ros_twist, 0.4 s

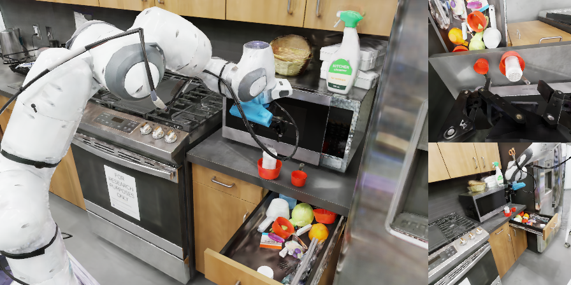R 742 -121 197, 29 0 -96, 2 100 0, 88. Camera -156 -636 736, 67 56 -48, 64 -77 0

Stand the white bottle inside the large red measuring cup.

finished: true
